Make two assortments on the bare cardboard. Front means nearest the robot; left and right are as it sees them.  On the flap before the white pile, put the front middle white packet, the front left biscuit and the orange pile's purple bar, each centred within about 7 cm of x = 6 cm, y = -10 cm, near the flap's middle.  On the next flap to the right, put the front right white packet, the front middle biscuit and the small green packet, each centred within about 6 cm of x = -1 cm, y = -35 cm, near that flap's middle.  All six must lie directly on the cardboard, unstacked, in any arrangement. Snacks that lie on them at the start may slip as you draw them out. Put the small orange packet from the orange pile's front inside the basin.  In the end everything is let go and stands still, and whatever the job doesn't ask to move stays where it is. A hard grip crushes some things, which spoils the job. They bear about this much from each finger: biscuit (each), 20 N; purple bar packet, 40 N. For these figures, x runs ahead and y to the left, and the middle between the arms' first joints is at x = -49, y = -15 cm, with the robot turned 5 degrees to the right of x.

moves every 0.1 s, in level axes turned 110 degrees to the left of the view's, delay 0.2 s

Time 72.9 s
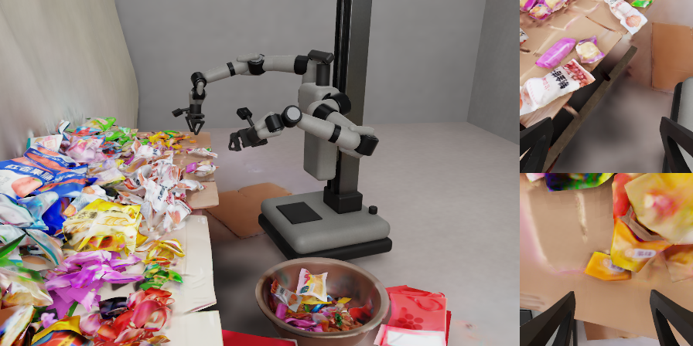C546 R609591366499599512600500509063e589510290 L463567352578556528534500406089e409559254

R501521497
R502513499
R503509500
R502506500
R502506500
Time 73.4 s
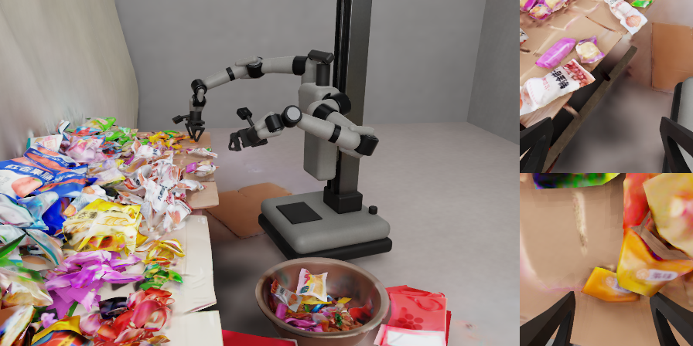C546 R608600365498599511599501512063e589513291 L463567352578556528534500406089e409559254

R502506500
R501507500
R501507500
R501507499
R501506499500499500495
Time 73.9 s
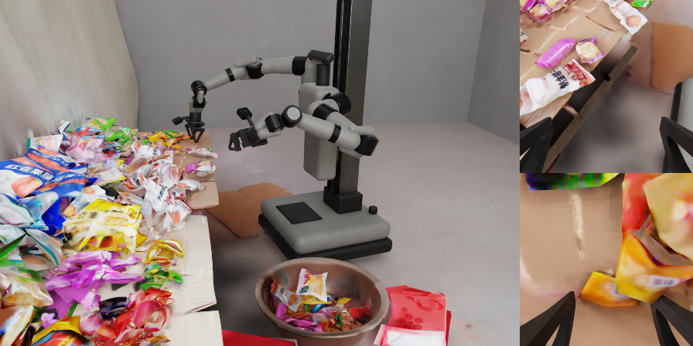C546 R609601366498599512599500512063e589514291 L463567352578556528534500406089e409559254

R500506499500499500495
R500506499500500500491
R499506499499500500491
R499506499499499501491
R497506498499499501491
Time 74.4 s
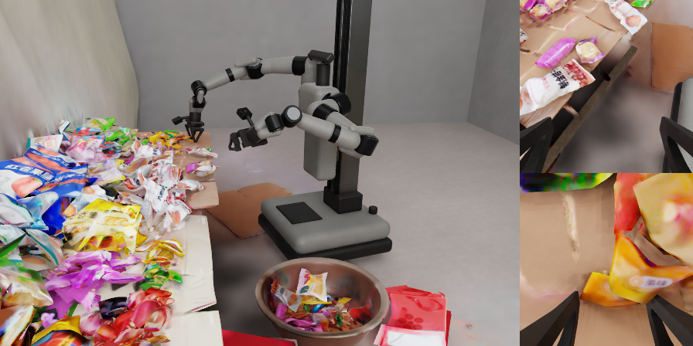C546 R610601366499599512599499511054e590514291 L463567352578556528534500406089e409559254

R496506498499499501495
R496505499499499501495
R496505498499500501495
R496505498499500501506
R496505499
